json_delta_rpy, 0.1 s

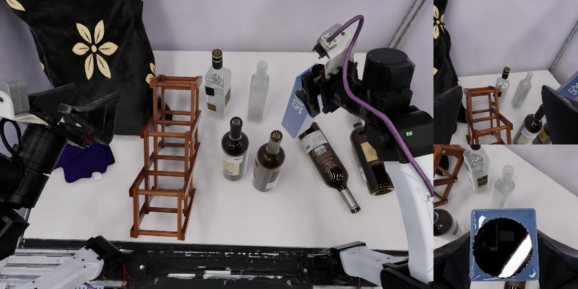R 323 -182 395, 78 49 -39, 58 -81 13, 60. L 202 215 529, 93 -32 16, -35 -91 22, 84. Camera -120 -7 981, 45 3 -89, 2 -100 -2

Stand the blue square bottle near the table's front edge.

{"right": {"position": {"x": -12.1, "y": -7.1, "z": -2.1}, "rotation": {"roll": 0.8, "pitch": 0.1, "yaw": -1.7}, "grip": 0.22}}
